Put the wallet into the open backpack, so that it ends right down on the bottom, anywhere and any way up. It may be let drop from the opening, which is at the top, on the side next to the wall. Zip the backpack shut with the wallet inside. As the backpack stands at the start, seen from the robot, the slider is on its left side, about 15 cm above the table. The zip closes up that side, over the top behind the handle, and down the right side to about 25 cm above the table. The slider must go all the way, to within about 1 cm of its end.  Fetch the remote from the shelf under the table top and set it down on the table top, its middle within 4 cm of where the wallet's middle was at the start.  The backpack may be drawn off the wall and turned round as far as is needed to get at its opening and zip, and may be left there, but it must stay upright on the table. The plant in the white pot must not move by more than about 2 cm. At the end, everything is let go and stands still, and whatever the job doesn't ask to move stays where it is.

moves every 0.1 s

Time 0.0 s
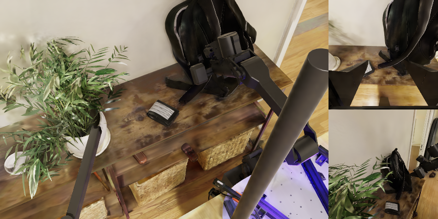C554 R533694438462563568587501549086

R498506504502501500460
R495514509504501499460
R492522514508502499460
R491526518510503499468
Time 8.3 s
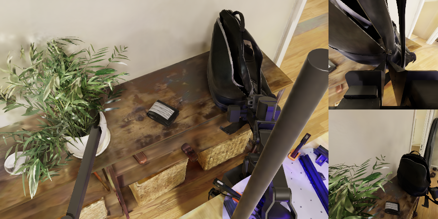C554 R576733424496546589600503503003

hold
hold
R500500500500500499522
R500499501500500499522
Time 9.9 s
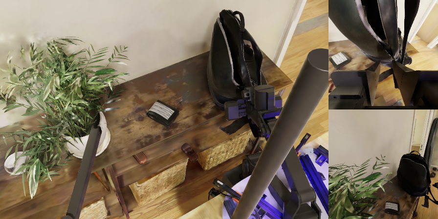C554 R567713416490552585599493516026

R474457500514488497500
R477460501513491499500
R482468502511494500500
R485473502509495501500
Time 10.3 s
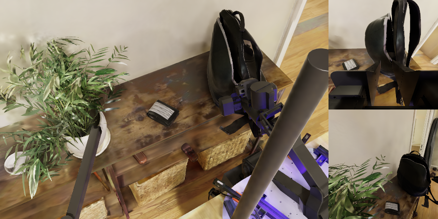C554 R559698416480537591596488526026

R490482502506497501500
R493488500504498501500
R496495500
R500498500
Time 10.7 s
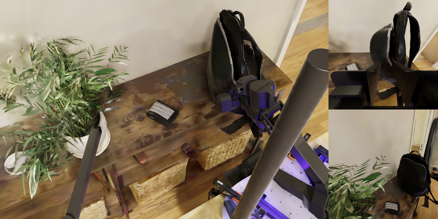C554 R556694416478532592595487528026

hold
hold
hold
hold
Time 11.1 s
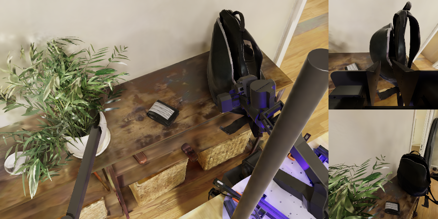C554 R556694417477532592595488528026

R498501504500500500523
R496503508500501500523
R494505514500502500513
R493506517
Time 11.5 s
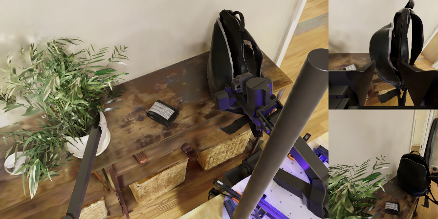C554 R555695420479532592596487526051

R495505516501502500500
R497505514
R497505512500502500500
R498506513
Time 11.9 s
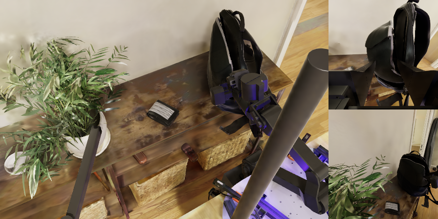C554 R553697426481532593596487524050

R496505512500502500500
R497505512
R494503508
R493499504499499500500
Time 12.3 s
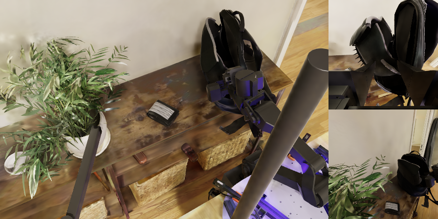C554 R551699430483533593596486523050

R488497500499496500500
R487496500500495500500
R484496499500494500500
R484496499500495500500
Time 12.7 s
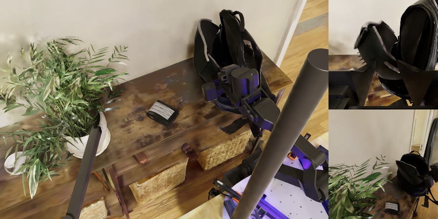C554 R546697430476534591595487529050

R486495499500496500500
R488496499500496500500
R490497500500497500500
R492498500500497500500
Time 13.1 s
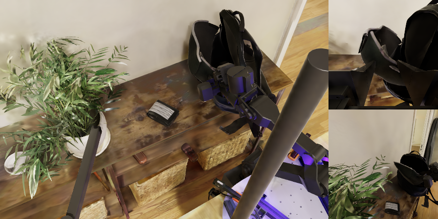C554 R541696430472534590593487534050

R496499500
hold
hold
hold
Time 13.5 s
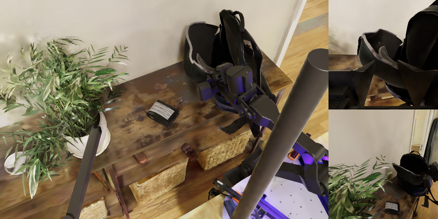C554 R540696430471534590593487535050

hold
hold
hold
R502498494
